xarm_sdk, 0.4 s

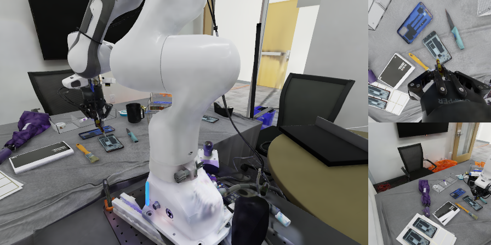R 476 40 122, 5 -4 -100, -66 -76 0, 18. Camera -315 224 433, 72 -58 -38, -63 -78 0
arm.set_servo_cartesian([476.5, 39.7, 122.3, -179.9, -4.0, -40.9])
arm.set_gripper_position(171)

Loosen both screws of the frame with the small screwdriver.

arm.set_servo_cartesian([408.6, 32.5, 110.6, -180.7, -28.3, -59.9])
arm.set_gripper_position(1)
